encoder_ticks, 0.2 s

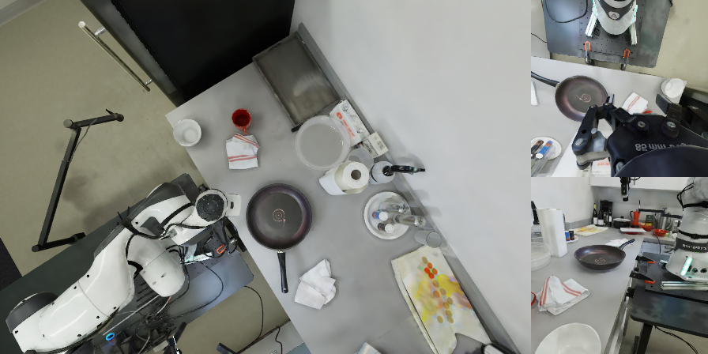R joints 6 -48 1 -161 7 109 -3, 271 66 358, -9 11 -99, -13 99 12, 88. Camera 424 -24 1433, 5 5 -100, 84 -55 1
2122,1504,2065,218,2133,3285,2016,88

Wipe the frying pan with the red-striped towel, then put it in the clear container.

2118,1610,2118,224,2171,3396,2125,88
